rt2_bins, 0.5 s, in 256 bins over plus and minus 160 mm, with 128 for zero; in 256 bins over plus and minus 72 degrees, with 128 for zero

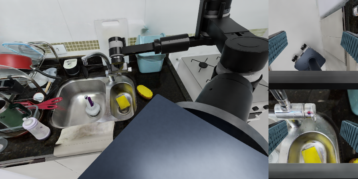R 608 -504 136, 50 -46 -74, -67 -74 0, 83. L 355 495 425, 31 0 -95, 62 -76 20, 84. Base. Head -50 48. Camera 87 -47 712, 44 -51 -74, -76 -64 -1

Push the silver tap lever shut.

0 126 129 131 128 128 128 0 128 128 128 128 128 128 0 128 128 128 128 128
